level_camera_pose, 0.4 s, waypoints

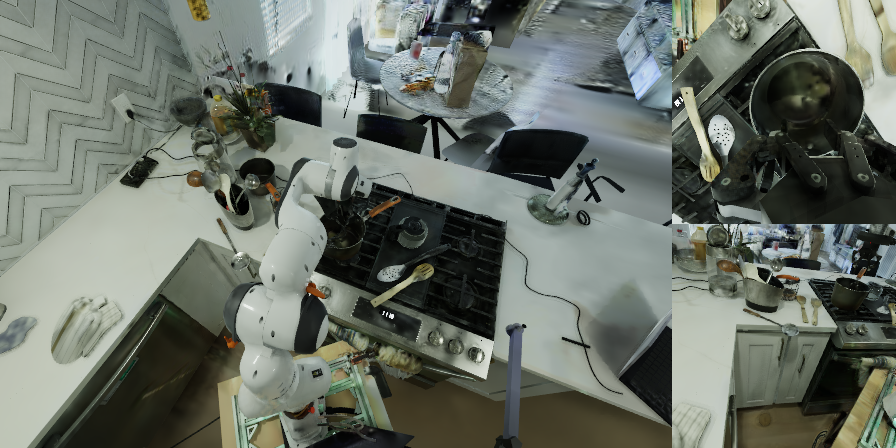R 27 869 628, 1 100 -4, -45 4 89, 46. Camera 1097, 0 82 57, 100 0 0
R507717407501600496455504589046

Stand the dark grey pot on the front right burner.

R495720431504600493458508590046
